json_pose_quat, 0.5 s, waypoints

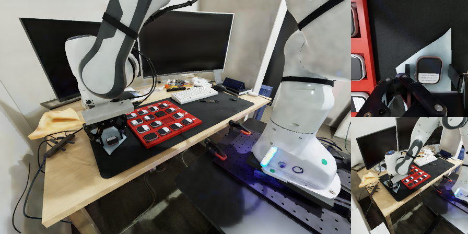R 460 366 16, 0 0 -100, 13 99 0, 66. Camera -3 475 368, 61 -60 -52, -70 -72 1
{"arm": {"position": [0.460, 0.366, 0.016], "rotation": [0.002, -0.064, -0.998, -0.001], "gripper": 0.066}}

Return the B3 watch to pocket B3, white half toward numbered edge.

{"arm": {"rotation": [0.003, -0.064, -0.998, -0.001], "gripper": 0.028}}
